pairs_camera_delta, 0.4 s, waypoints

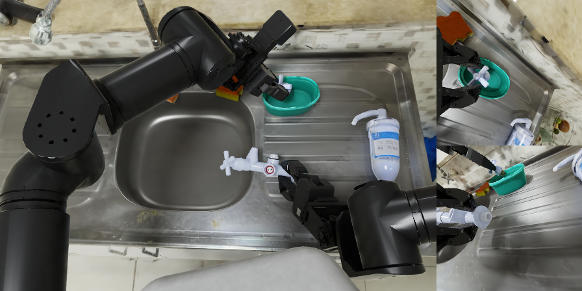R 151 59 809, -25 -35 90, -12 94 33, 24. L 153 -144 858, 56 6 82, 50 77 -40, 32. Camera 852, -10 -38 -92

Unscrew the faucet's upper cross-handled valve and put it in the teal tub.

R: position x=+8 y=+12 z=-3 rotation rx=+2.7 ry=-4.4 rz=+4.0 grip=-24 | L: position x=+2 y=+9 z=+18 rotation rx=-0.3 ry=+0.0 rz=+0.0 grip=-32
